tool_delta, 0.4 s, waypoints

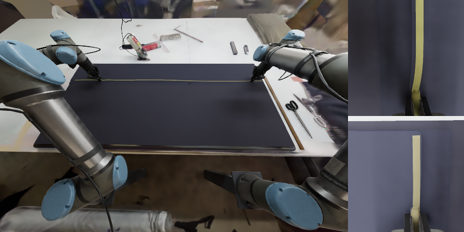R 629 603 606, 0 100 0, -1 0 -100, 9. L -624 604 623, 0 100 0, 1 0 100, 9. Camera 650, -1 91 43, 100 1 0

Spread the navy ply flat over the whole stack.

R503496484500500500491 L499504483499500500491
